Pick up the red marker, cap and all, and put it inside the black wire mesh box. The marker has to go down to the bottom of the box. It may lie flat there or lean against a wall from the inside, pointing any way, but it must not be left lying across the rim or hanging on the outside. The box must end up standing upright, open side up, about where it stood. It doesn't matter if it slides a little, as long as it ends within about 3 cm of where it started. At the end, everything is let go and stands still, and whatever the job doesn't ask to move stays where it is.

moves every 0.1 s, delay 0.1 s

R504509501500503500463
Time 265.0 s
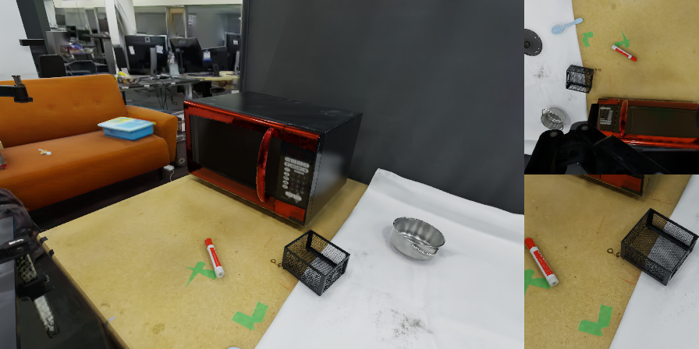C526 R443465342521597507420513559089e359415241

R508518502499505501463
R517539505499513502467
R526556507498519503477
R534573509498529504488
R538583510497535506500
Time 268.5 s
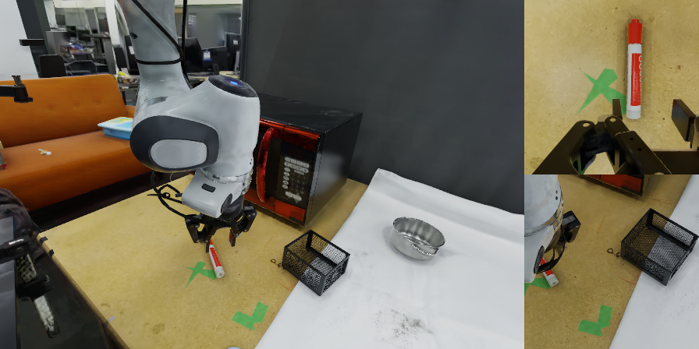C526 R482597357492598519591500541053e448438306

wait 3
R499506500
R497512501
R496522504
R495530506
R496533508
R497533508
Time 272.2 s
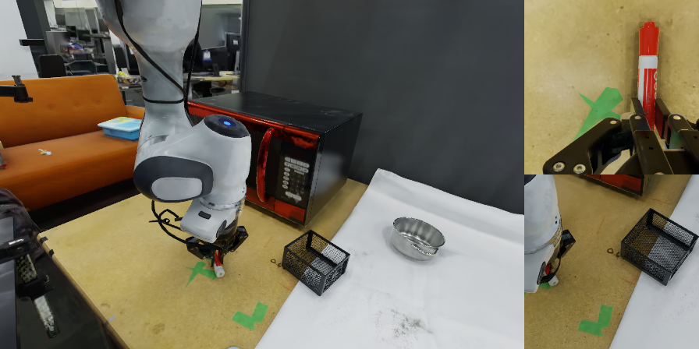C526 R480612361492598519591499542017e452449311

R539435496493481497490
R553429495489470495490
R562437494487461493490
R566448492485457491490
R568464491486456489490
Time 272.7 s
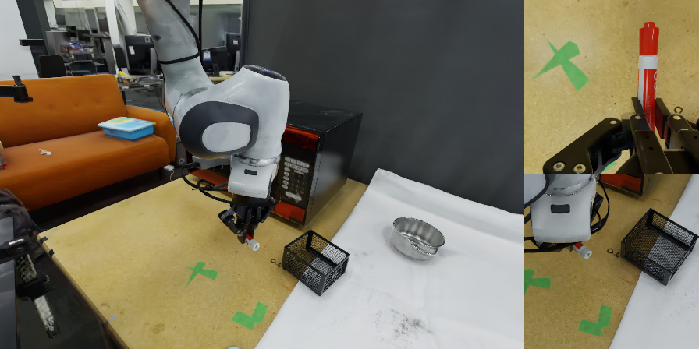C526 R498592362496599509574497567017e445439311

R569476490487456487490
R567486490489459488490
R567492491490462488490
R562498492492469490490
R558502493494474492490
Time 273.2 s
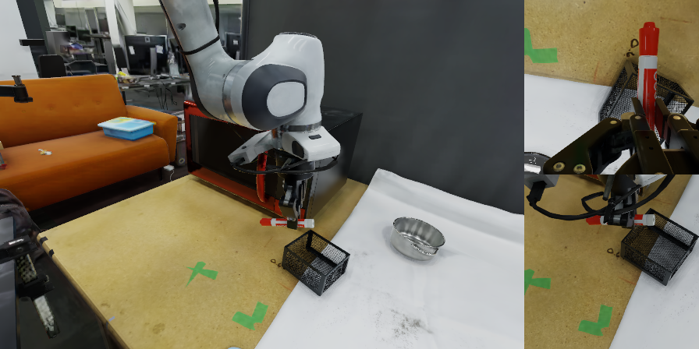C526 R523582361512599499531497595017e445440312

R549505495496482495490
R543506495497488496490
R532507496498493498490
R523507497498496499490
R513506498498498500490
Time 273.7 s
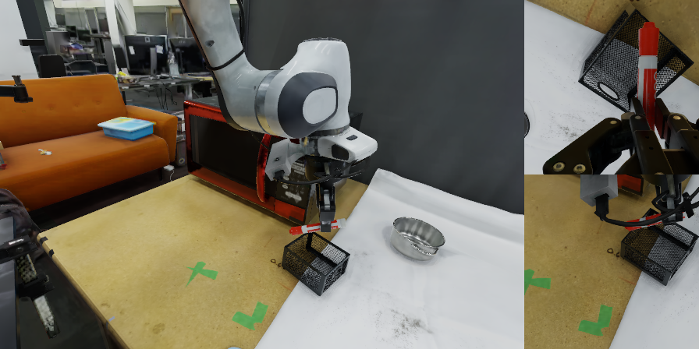C526 R539582360519598499512498599017e449446312

R507505498
R504503497
R502502496
R501501495
R501501495498499502490
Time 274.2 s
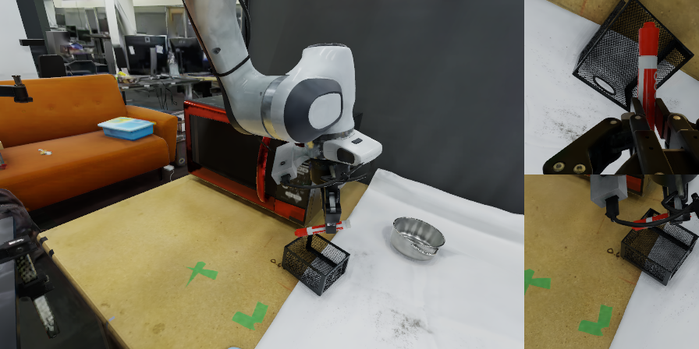C526 R541584361520598499511498599017e451448312

R501500495
R501500497
hold
hold
R498501501
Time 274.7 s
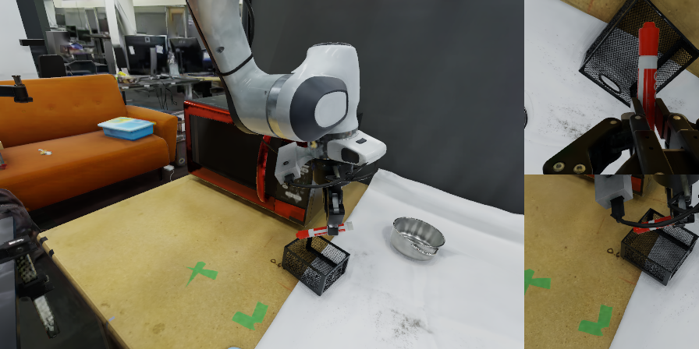C526 R542583359519598498511500599017e452448311

R498501502
hold
hold
hold
hold
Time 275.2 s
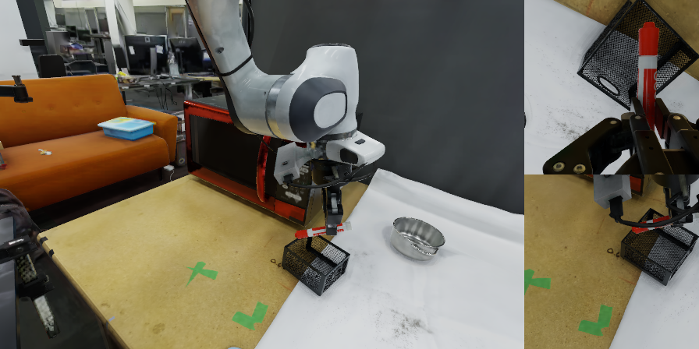C526 R541584360518598498510500599017e452449311

R501505499
R501511498
R501522498
R501532499
R501536500
R502536501
R503532502
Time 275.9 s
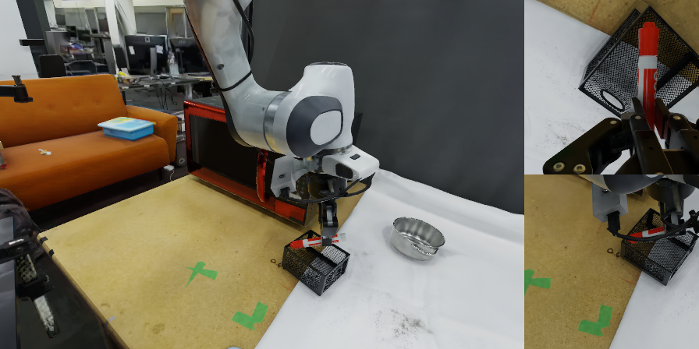C526 R539592359516599497510501599017e453453312

R504527503501501497490
R505521503501501497490
R505516503501501497490
R505511503501501497490
R505508503501501497490
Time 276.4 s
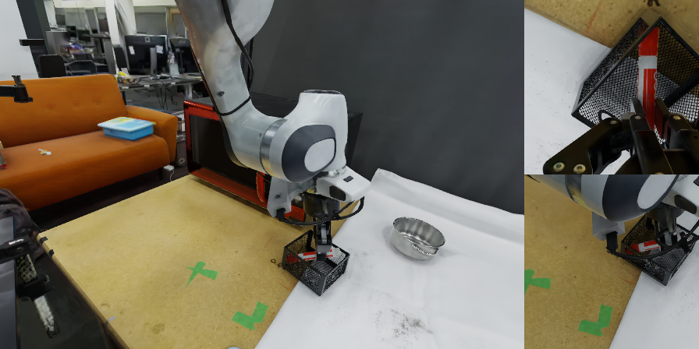C526 R539601359516599497510501600017e456460313

R505505503501501497490
R505502502501501497490
R505501502501501497490
R504500502501501497490
R504500502501501497490
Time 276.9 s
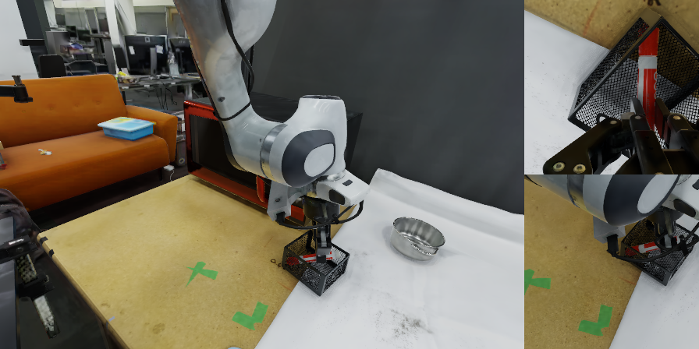C526 R539603359516599498509501600016e456462314

R504500501501501497490
R503501500
hold
hold
hold
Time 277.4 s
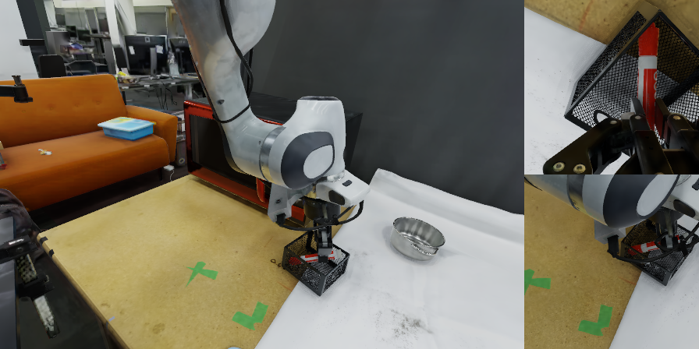C526 R540603360519598498510500600016e456462314

hold
R499499499
R499499499
R498499500
R498499500
R498499500
R498498500500501500521
R498498500500501500521
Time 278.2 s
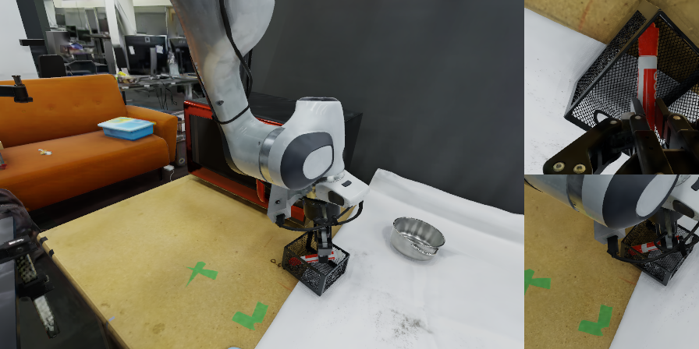C526 R540603359519598498510500599016e456462315

R498498500500500500521
R499498499500500500512
R499497499
R499497499
R499490499
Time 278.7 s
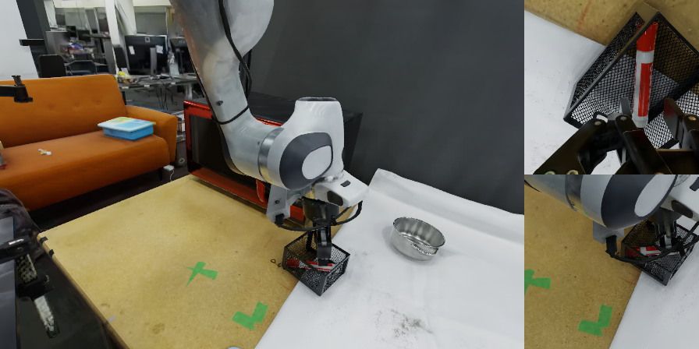C526 R540603360519598498511500599037e455462315

R499483500
R497466500
R495451499
R492442498
R487438497
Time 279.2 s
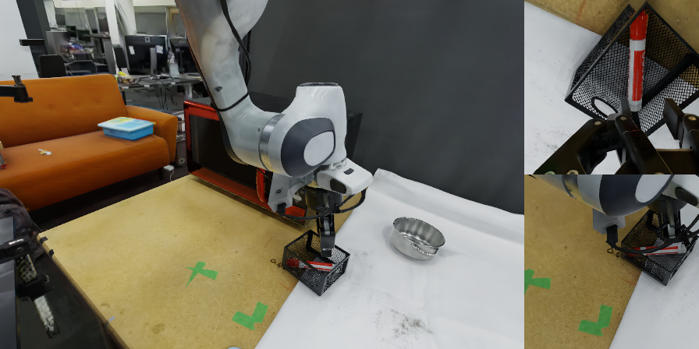C526 R541595361521598500511498599037e454456314

R484445496498499503500
R482454495498499503500
R484468495498499503500
R486479495498499503500
R490489495498499503500
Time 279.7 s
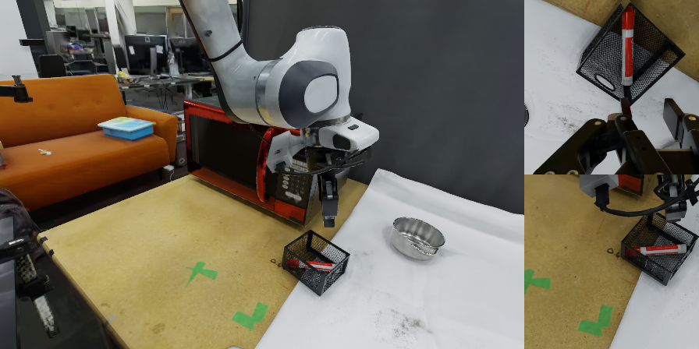C526 R538577361521598500512498599037e448443311

R493495496498499503500
R495498497498499502500
R497499498498499502500
R498499498498499502500
R498498498
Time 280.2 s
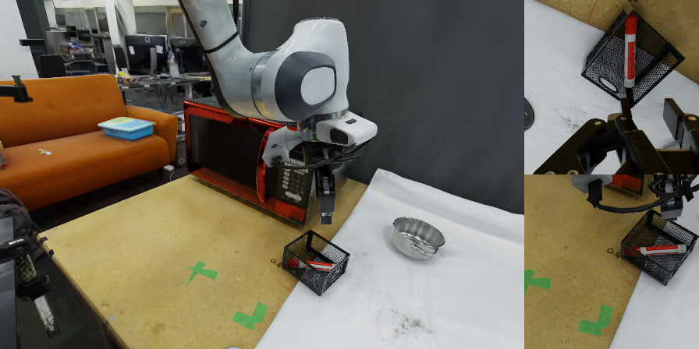C526 R536576360520598499512498599037e447440311

R499498499
R501498500
hold
R502500501
R502501501
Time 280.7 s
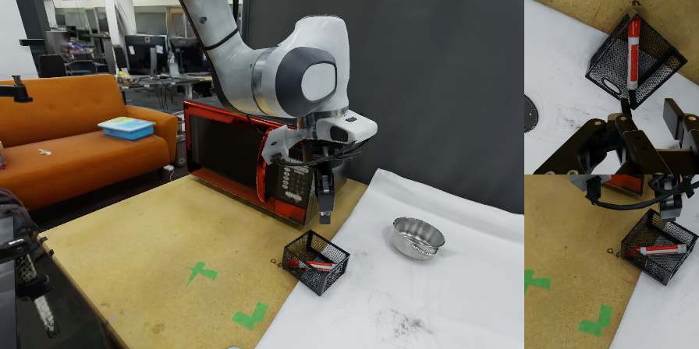C526 R536575360519598498512500599037e446440311

R502501501
R502501501
R502501501
R501502501
R501502501
R501502500
R501502500
R501502500
R501502500
R501502500
R501502500
R501502501
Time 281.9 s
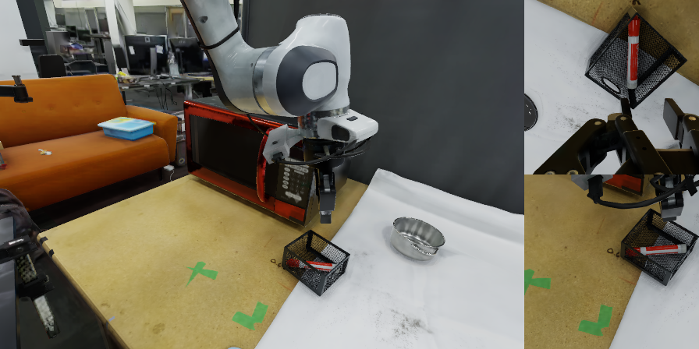C526 R536575360519598498511500599037e446440311

hold
hold
hold
hold
hold
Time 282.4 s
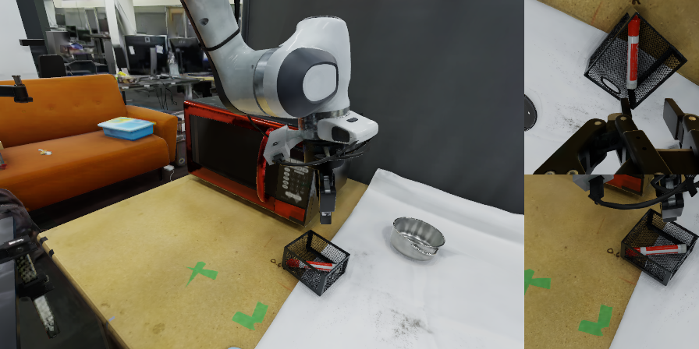C526 R536575360519598498511500599037e447440311

done
